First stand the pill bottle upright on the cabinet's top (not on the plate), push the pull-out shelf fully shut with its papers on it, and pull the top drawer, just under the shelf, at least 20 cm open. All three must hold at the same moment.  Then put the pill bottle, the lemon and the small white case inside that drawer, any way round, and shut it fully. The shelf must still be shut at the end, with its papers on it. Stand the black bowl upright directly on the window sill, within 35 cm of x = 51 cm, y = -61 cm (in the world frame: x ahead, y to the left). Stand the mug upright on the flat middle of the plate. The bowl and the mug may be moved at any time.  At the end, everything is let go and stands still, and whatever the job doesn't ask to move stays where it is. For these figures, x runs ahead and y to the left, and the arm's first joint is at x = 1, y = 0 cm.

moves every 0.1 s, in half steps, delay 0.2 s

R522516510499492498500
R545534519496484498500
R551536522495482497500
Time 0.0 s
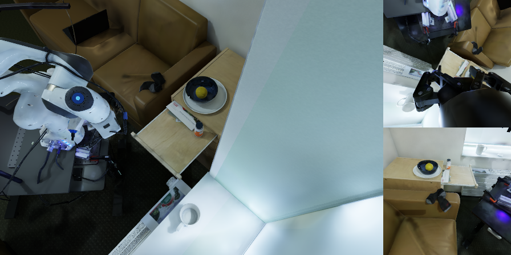C563 R428721368499595531524470593084e317634382

R566546528495478497500
R574550531495476497500
R584552534493474495500
R572540526495478497500
R576540527495476497500
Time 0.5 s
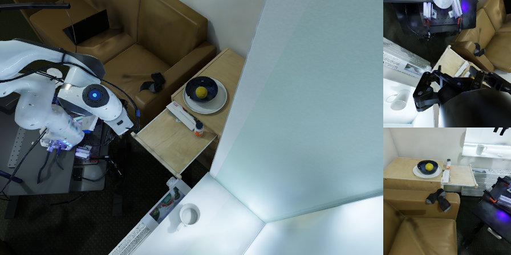C563 R436728372498596527513473596084e325631380

R580540526496476495500
R588546530495474494500
R576538524496478495500
R577542526496478495500
R583542529496476495500
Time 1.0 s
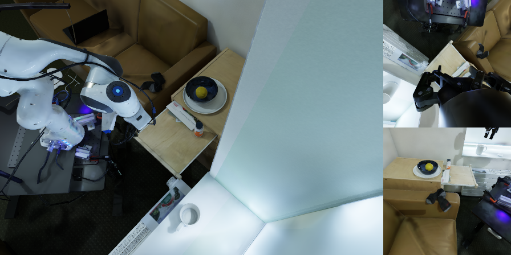C563 R447737377496597523498477597084e340629380

R590548531495474494500
R576540527496478495500
R579542527495476497500
R583544529495476497500
R591548533495474494500
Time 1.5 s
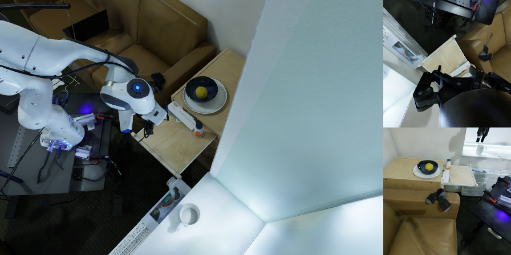C563 R459745382495598519484481597084e355629382

R580540529496478495500
R580544529496478495500
R586546529495476494500
R591550533495474494500
R577542529496478495500
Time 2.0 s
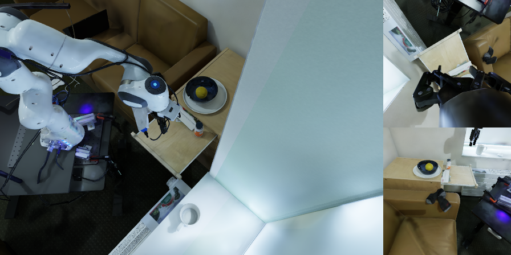C563 R470753386494599514470485594084e369631386

R581546531496478495500
R584546531496476493500
R592550534496472493500
R578542530496478493500
R581544531495478494500
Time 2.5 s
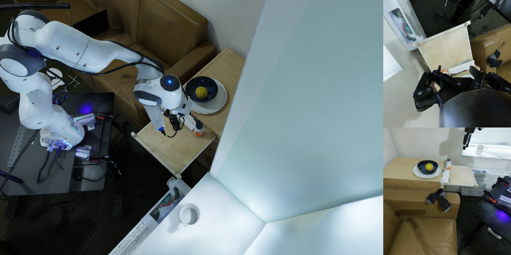C563 R482761391495599510456489589084e382636390

R584548531495476494500
R592550534495472494500
R579542527495478494500
R580544526495478494500
R580544523492476494500
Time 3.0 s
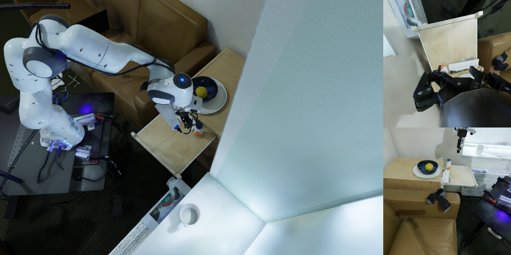C563 R493770397496600506444492582084e394643394

R578540523492476494500
R572536520492478494500
R562530518495482494500
R556524513495484494500
R547518509495486494500
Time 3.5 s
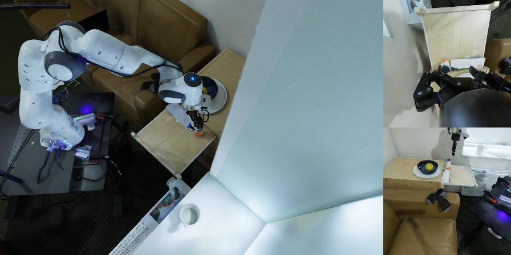C563 R503778402497600503434496575084e403651397

R543514508496488495500
R538510507496490495500
R535510507496490495500
R533510508496490495500
R533510508496490495500
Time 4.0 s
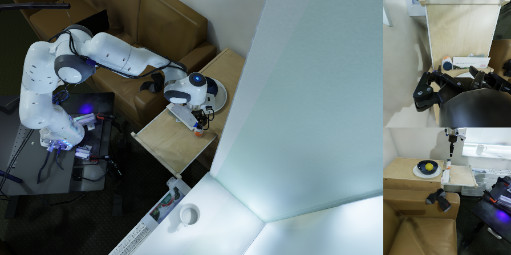C563 R509781403498600502430497571084e407655398

R529508507496492495500
R525504505496494495500
R521502503497496497500
R520498502497496497500
R517498501
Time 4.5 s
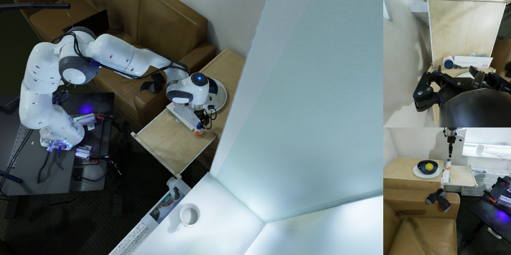C563 R511783404499600501428498569084e409658399

R514498501
R511498501
R508500501
R506500500
hold
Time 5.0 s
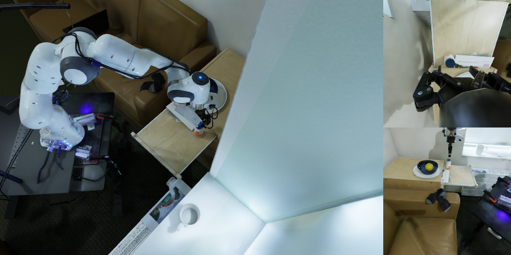C563 R513783404500600500427500568084e410658399

hold
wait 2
R507520496
R518540493
R518564493
R516578494
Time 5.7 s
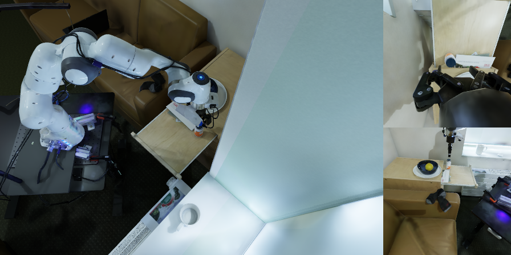C563 R514784405500600500427500568084e411660399

R513562494
R510556497
R509546498
R507542499
R506532500
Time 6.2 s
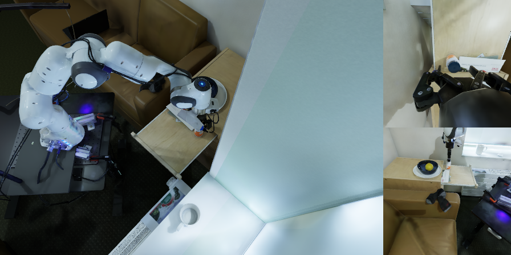C563 R515795404500600498426501567084e415666400

R507528502
R507524502
R507522502
R505522503
R504520502
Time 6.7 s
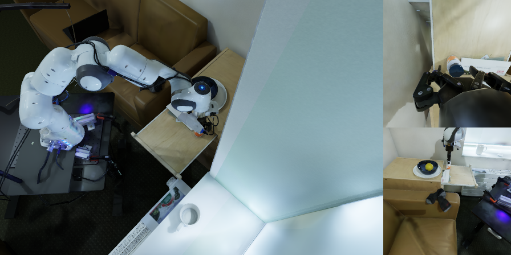C563 R515802403500600498426501567084e417670401

R504520502
R504520502
R504514502
R505508503
R504504505
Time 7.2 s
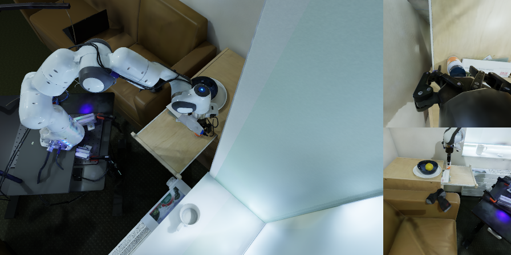C563 R515805403500600498426501567084e419672401

R504500505
R503500503
hold
R501500502504502499460
R501500502504500499460
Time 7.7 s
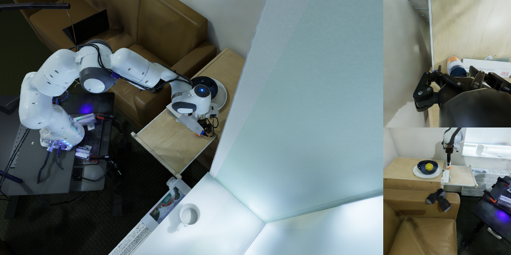C563 R515806404500600498426501567084e419673401

R500500503503500500460
R498500504501500502460
R498500501500500500460
R498500501500500500460
R498500501500500500460
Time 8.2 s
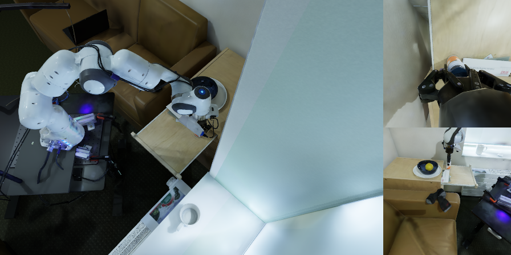C563 R516806404500600500426500568051e419673400

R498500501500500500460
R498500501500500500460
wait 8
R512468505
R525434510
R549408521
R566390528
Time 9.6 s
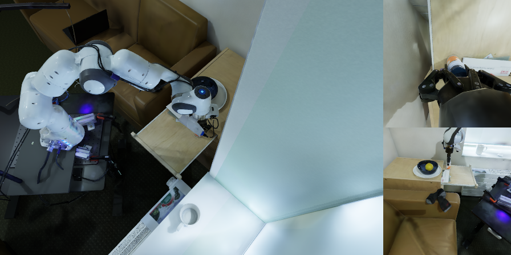C563 R517805404501600500426500568050e419673400

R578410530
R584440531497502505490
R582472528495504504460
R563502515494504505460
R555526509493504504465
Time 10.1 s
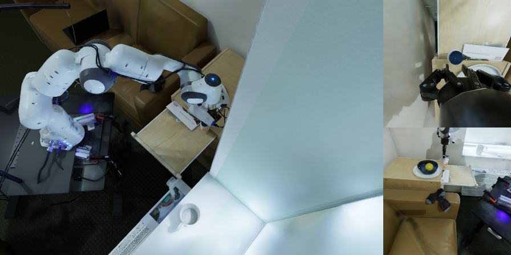C563 R529789411502600503425499566039e419674400

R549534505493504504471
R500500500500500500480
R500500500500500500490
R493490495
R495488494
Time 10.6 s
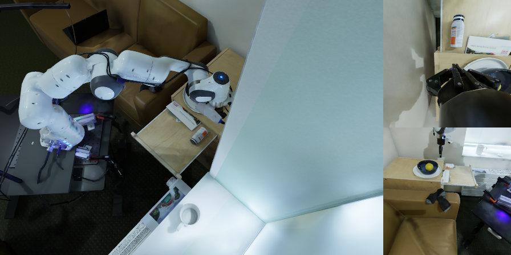C563 R536792414501600503425499566001e424684401

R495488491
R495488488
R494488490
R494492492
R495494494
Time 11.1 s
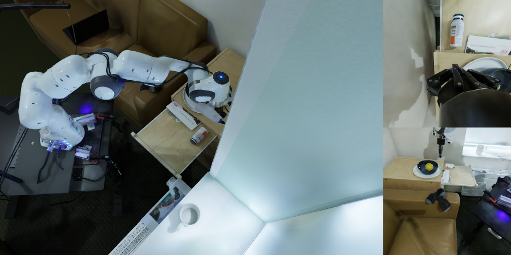C563 R536791415501600503425499566000e424684401

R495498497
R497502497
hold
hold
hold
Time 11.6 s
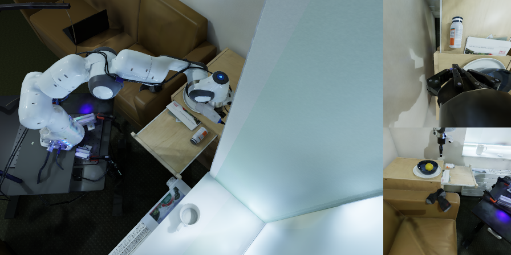C563 R535790414501600503425498566000e423682401

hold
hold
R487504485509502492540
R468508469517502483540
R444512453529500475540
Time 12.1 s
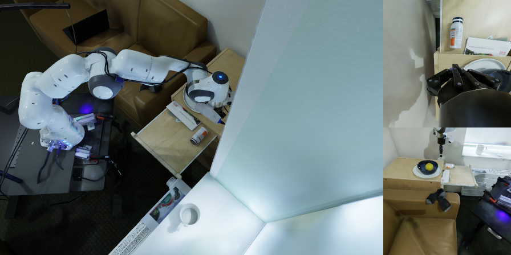C563 R535790414502600503425499566002e423681400

R419508443538500473540
R423498453528500481540
R417494449527500479540
R419494454530500477540
R433496468526500481536
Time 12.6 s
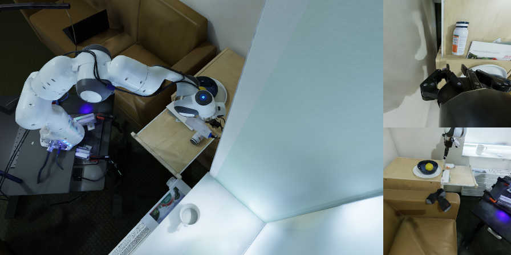C563 R529794405517597519425500566043e419670389

R430502455526500478527
R433502449528500474518
R447502459523500478509
R448504452523500481500
R459506458521502482500
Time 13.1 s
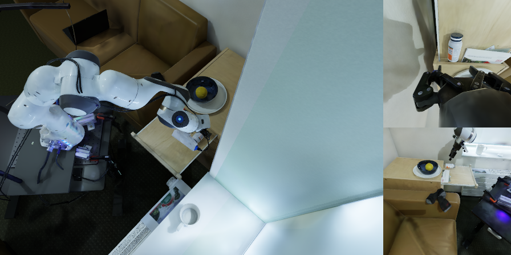C563 R518795398531588536425500566084e412663372

R466508466521502482500
R474514472518502484500
R486516480514502488500
R494516484512504490500
R498516488513504491500
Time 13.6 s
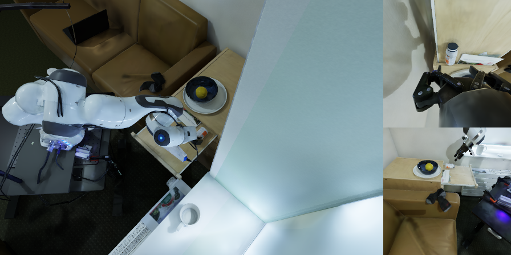C563 R509794391540580546424501565084e405664353

R499514490513504491500
R498514486513504491500
R499514483513504491500
R499514483512506492500
R503514485510506494500
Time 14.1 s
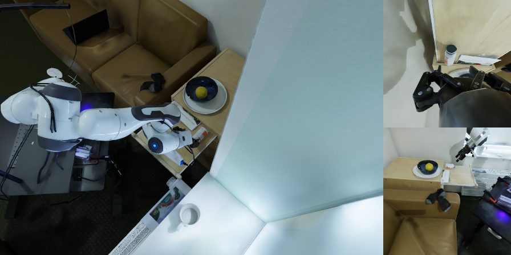C563 R506795389544575550424501565084e401668343

R505512490509506495500
R509512495506504498500
R512510498506504498500
R513510497504504499500
R512510495504504499500
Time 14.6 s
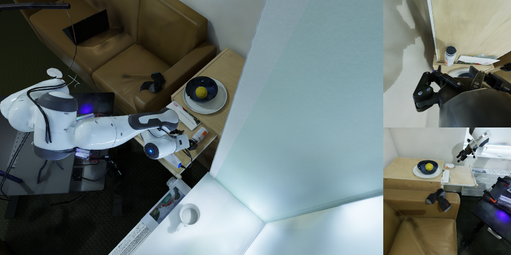C563 R504795387546572552424501565084e398671337

R513510494504504499500
R513508494
R512506495
R507504496
hold
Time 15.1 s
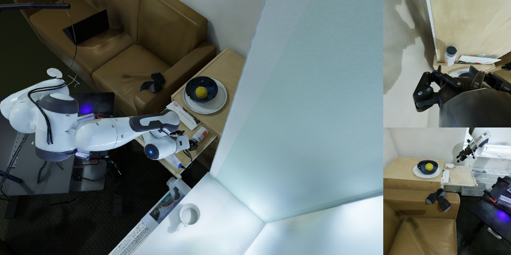C563 R505796387547571553425500566084e398672337

hold
hold
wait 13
R505520506
R510542512498496501500
R524556525
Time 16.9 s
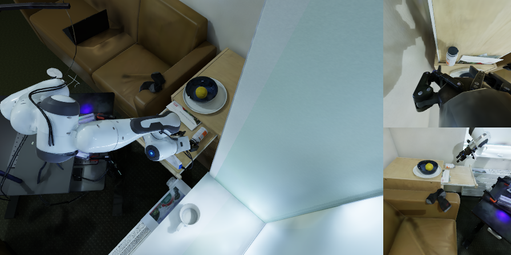C563 R506797387547570553425500567084e399674336

R540564537
R539552533
R542554530
R541552523
R541552520
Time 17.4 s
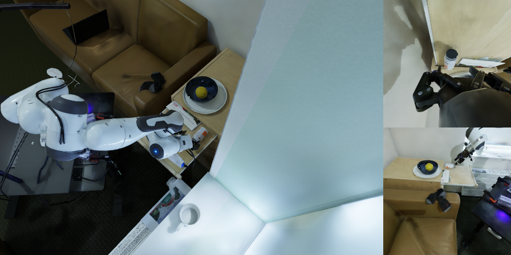C563 R508803391545572553424499565084e404678339

R534544515
R531540515
R529538512
R528536511
R526534509
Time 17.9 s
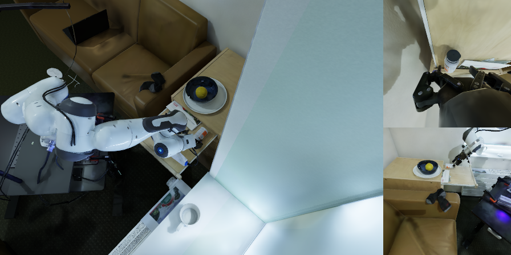C563 R511809395545571554423499564084e408684341

R525534510
R525534510
R525534510
R521530506
R518526503
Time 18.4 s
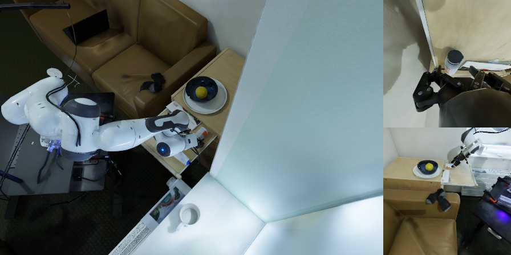C563 R513811397545571554423499564084e410687342

R514522501
R513520500
R513520500
R513520500
R510518502502504499460
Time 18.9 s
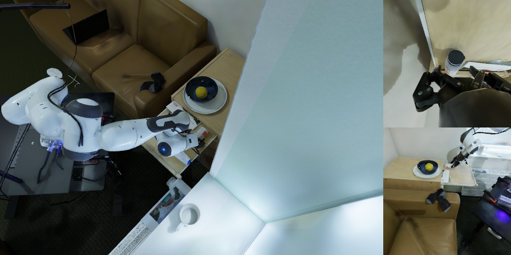C563 R514812398545571554423500564084e411688342

R507512502502504499460
R505504503502504499460
R505496503502502499460
R504490502503502500460
R500490500503500500460
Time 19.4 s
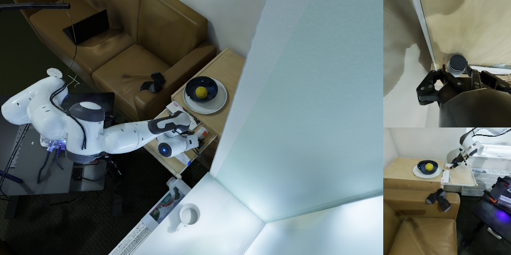C563 R515816398546571553424501565057e412692342

R497492500501500502460
R497494500500500500460
R496494501500500500460
R496494498
R495496497
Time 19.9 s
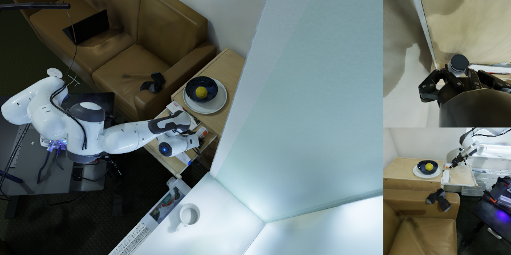C563 R516815398547571553425500566049e412692342

R493498498
R494498500
R493498501
R494498502
R496498501
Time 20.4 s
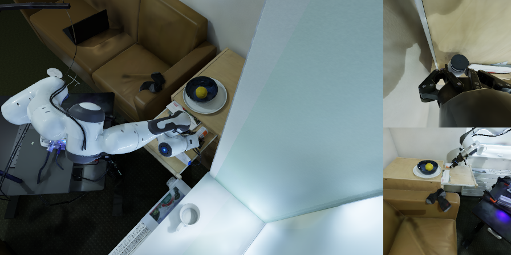C563 R516815398547571553425500566049e412692342

hold
hold
hold
hold
hold
hold
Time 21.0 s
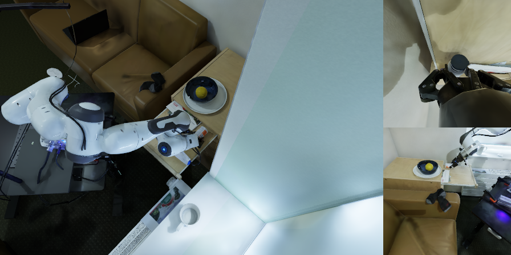C563 R516815398547571553425500566049e412692342

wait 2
R499464498
R500428500
R503400503491494502490
R505384509481486503490
R507402515470478505490
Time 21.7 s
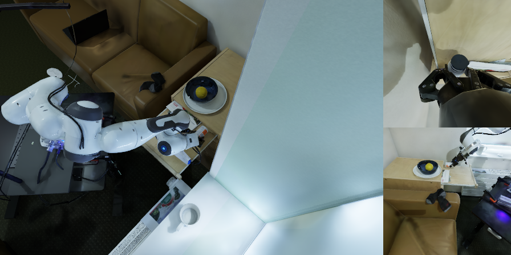C563 R517810398547571552425502566048e411688343

R509426516460472505490
R511450517453470506490
R514464517453470506490
R516474513453472506490
R520480512454472505490
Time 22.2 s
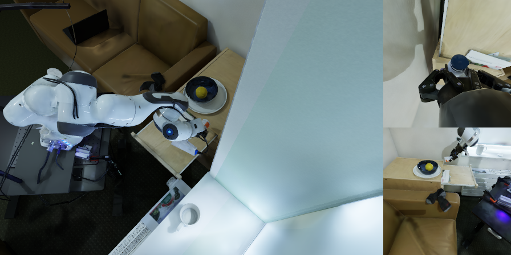C563 R519796400540581543416514553048e412669359

R525486510454470505490
R528490511454470505490
R528494511454470505490
R529496512454470505490
R529500512454470505490
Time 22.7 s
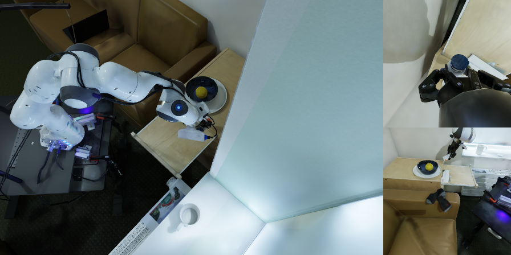C563 R522791401533592522408526530048e413661381

R530500514453472506490
R532502512453472506490
R534504513453470506490
R537510513451470505490
R539516512451470505490
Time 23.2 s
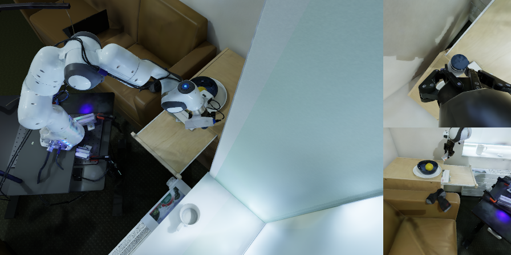C563 R525788403530595500405530504048e412661397

R540518513449470504490
R541516515449470504490
R544514515447470503490
R544512515447470503490
R544512515447470503490
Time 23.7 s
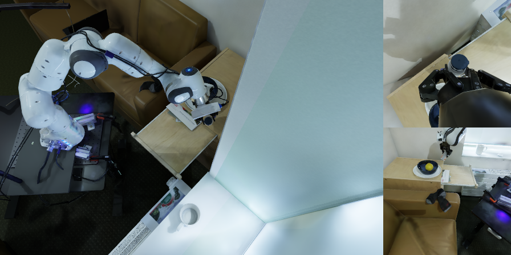C563 R529787405530593479406525478048e412665410

R544512515447470503490
R547512515446470501490
R546514516446470501490
R549522521446470501490
R552530524448470500490
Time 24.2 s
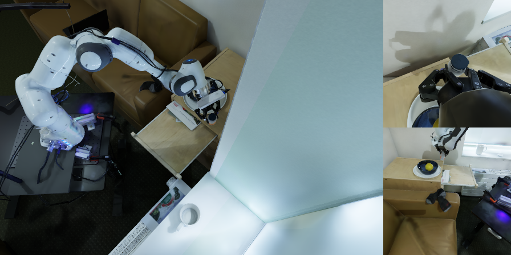C563 R534786407535584458412514454048e412672420

R548544525460480500490
R542552522473488499490
R536552517483492499490
R532546512486496499490
R528538511489496499490
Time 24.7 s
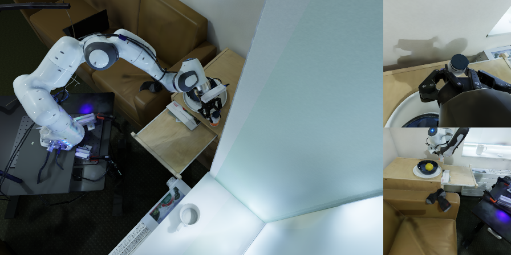C563 R539791410541574447419502441048e413682428

R523534512490498498490
R519532510493498498490
R518534508493498498490
R515534508494498500490
R515534508494498500490
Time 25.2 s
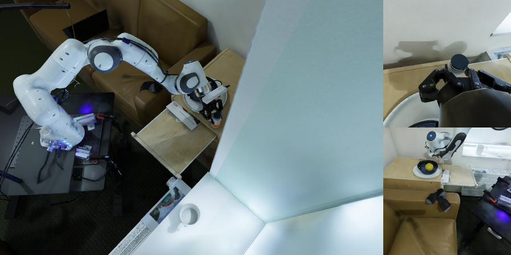C563 R540796410542572445420501440048e415688429

R515528508494498500490
R515524508
R513520510
R512518508
R511518509
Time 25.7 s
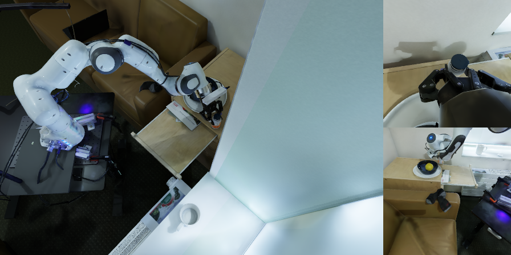C563 R541798410542572445420501440048e415690429

R511518509
R509516508
R508516506
R505516506
R502516506
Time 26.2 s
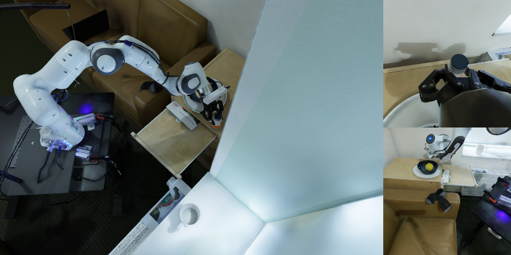C563 R542798410542571443420500440049e415691429

R498516504
R495516504
R494516502
R493516504
R493516504501500502536
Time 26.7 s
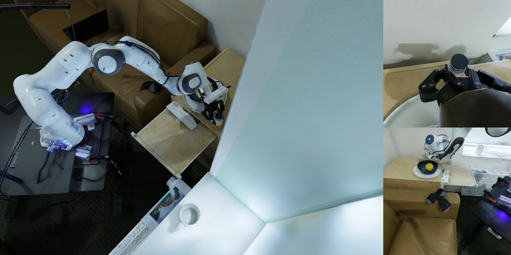C563 R543798411543570443420499439049e416693429

R493516504501500502536
R493516504501500502536
R495508504503500500527
R500496506503500500518
R501488507503500500510
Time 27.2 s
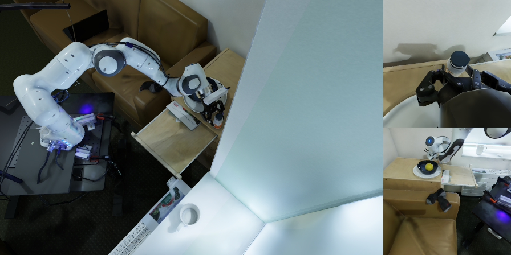C563 R542801410542570442420498439070e416694429

R501488504
R498490501
R494494500
R493494498
R493496498
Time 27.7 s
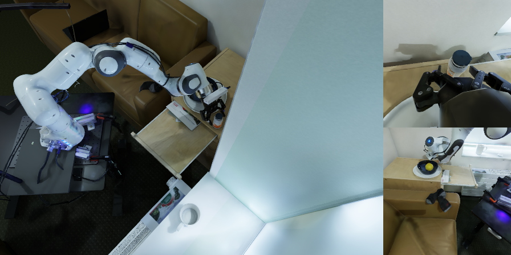C563 R543801411543570443421499439084e416695430

R492500497
R492502497
R475470516
R459436538
R439400555503502503500
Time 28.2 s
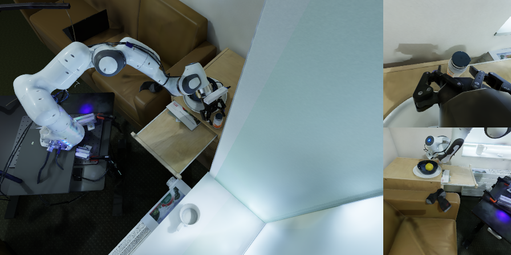C563 R543800411543570443420500440084e415693430

R419378562503504503500
R403404522510516502460
R395440479517528501460
R414474458516528500460
R421500436518532500460
